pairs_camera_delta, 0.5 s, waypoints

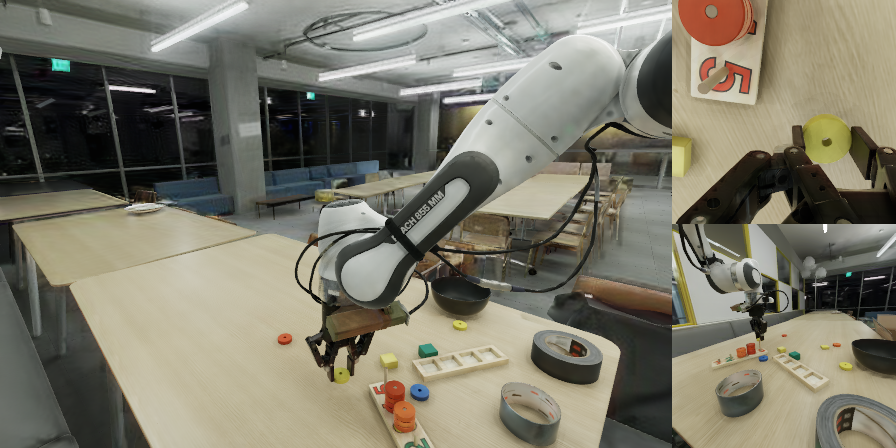R 9 295 651, 0 97 26, -92 10 -38, 36. Camera 500, -2 -97 -25

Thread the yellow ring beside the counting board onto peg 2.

position x=+74 y=-78 z=-102 rotation rx=-0.5 ry=+0.8 rz=-1.0 grip=-36
